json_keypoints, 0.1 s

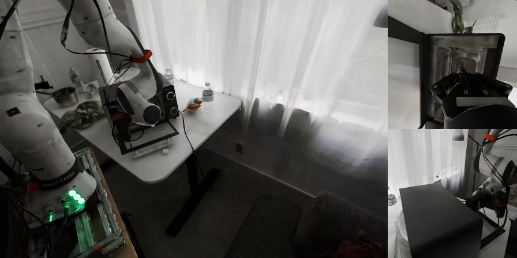R 305 279 125, -7 91 -40, -3 40 92, 1. Camera 145 -581 632, 42 66 -63, 81 -58 -6
{"arm": {"points": [313.7, 169.1, 173.7, 305.4, 274.4, 115.8, 304.6, 282.9, 135.1]}}

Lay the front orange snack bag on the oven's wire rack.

{"arm": {"points": [316.1, 179.4, 168.9, 308.2, 283.5, 108.7, 307.6, 292.2, 127.5]}}
